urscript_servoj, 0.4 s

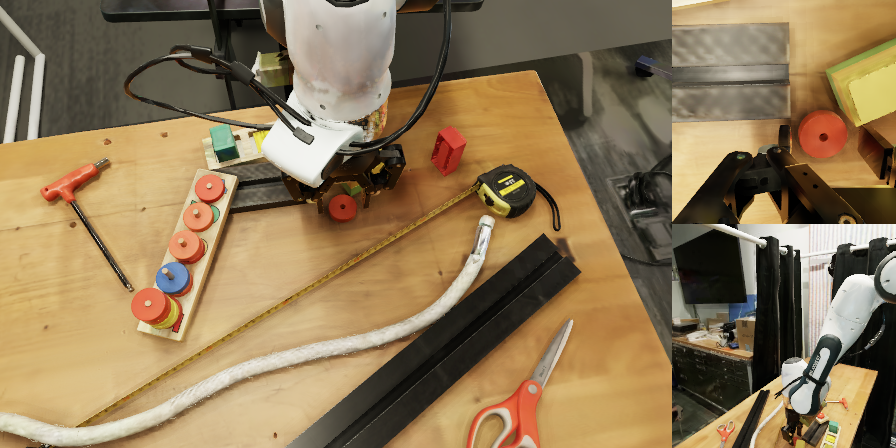R joints 4 35 6 -124 -7 159 7, 540 102 22, -1 1 -100, -13 99 1, 50. Camera 869 92 601, -46 0 -89, 0 100 0
servoj([0.0656, 0.6033, 0.1017, -2.1693, -0.1195, 2.7670, 0.1235])
rq_move(99)

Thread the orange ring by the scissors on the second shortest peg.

servoj([0.0939, 0.6313, 0.0780, -2.1424, -0.1224, 2.7750, 0.1463])
rq_move(223)
